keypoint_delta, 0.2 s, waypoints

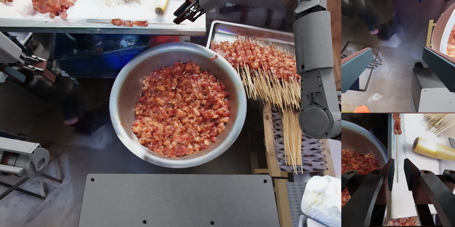R 17 413 477, -61 77 21, 6 -22 97, 17. L -380 427 261, 2 100 2, 100 -2 -4, 78. Camera 953, -2 94 35, 100 2 0

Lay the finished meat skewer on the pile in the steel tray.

R491515504500499503499501494 L500500500
